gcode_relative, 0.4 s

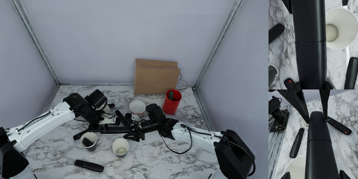R 245 -7 180, -6 91 -41, 97 -4 -23, 59. L 257 102 190, 1 -35 -94, -100 6 -3, 32. Camera -88 -29 853, 68 -2 -73, -1 -100 2

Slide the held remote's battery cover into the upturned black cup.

T1 G91 G1 X-0.2 Y-0.7 Z-0.1 A-0.1 B0.2 C0.1 S60.4
T2 G91 G1 X0.0 Y0.0 Z0.0 A0.0 B0.0 C0.0 S0.0
